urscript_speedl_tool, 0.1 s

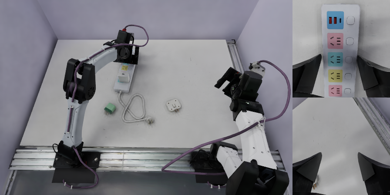R 354 679 441, 23 50 84, 86 29 -41, 87. L -125 795 694, 10 78 62, 99 0 -16, 87. Camera 836, -2 87 49, 100 2 0

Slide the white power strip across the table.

speedl(in_tool([0.000, 0.000, 0.000, 0.00, 0.00, 0.00]), a=5) # right
rq_move(0) # right
speedl(in_tool([0.000, 0.000, 0.000, 0.00, 0.00, 0.00]), a=5) # left
rq_move(0) # left
